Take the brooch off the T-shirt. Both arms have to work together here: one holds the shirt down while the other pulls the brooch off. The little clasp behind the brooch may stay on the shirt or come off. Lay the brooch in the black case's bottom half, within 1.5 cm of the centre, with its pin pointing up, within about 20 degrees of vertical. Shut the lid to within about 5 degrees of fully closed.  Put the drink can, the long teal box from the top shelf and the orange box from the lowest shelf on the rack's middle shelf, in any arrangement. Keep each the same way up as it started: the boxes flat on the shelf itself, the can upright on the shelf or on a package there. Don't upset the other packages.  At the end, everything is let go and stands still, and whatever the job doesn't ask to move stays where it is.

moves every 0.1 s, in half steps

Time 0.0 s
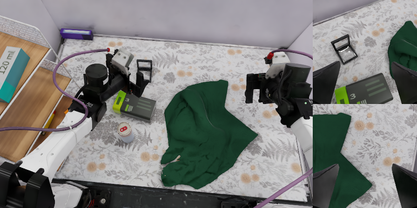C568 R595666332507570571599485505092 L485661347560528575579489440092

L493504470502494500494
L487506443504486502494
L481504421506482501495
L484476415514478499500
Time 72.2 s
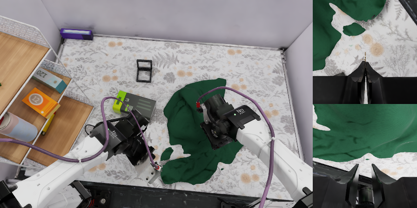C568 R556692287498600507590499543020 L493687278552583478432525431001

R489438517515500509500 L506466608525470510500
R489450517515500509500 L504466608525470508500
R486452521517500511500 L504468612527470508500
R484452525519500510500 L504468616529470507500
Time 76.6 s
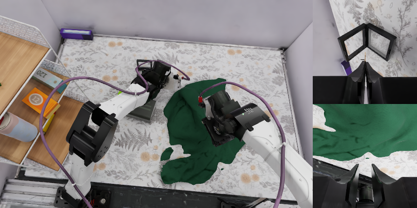C568 R555684290494599513591499542020 L491697369505570572495572431001

hold
L498504496
L497506494
L497506494
L497506494
L497506494
L497506494
L497506494
L497506494
L496518498
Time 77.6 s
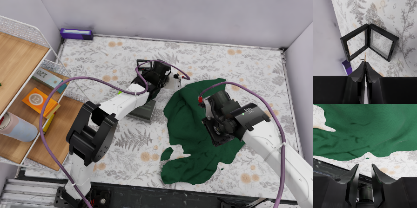C568 R555684290494599513591499542020 L491697370505569572495573431001

L494530505
L493538509
L493544515498502502500
L499536512
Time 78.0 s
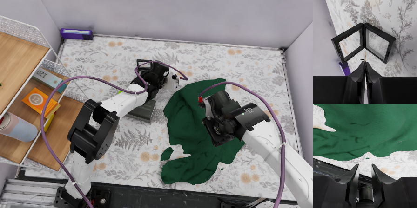C568 R555684290494599513591499542020 L489701370503570572496572430001

L503530512
L505522512
L505520514
L505518512
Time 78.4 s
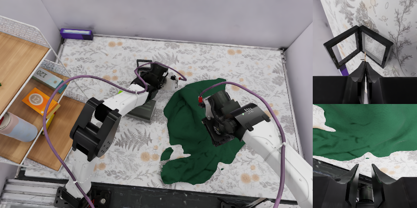C568 R555684290494599513591499542020 L488705371503570571496571430001

L505520510
L507520507
L507516507
L507518507
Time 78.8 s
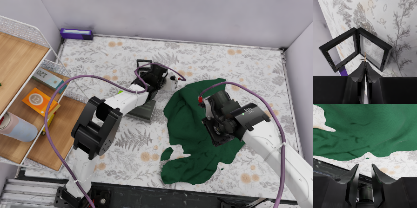C568 R555684290494599513591499542020 L488707372503570571496571430001

L507520507
L507516507
L507512505
L506506503
